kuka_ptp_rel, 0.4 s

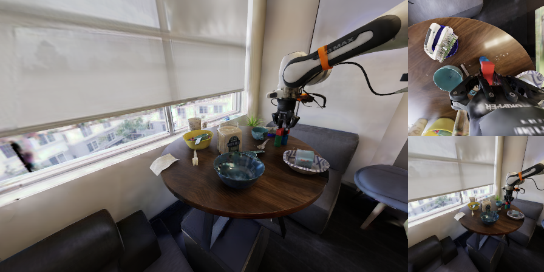R joints -3 10 -15 -105 2 114 -85, 574 -178 78, -2 0 -100, -93 37 2, 30. Camera 372 550 348, 69 -62 -38, -69 -72 -7

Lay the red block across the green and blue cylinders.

PTP_REL {A1 -0.02, A2 -0.08, A3 -0.07, A4 -0.05, A5 0.13, A6 -0.02, A7 -0.27}
GRIP(53.1)
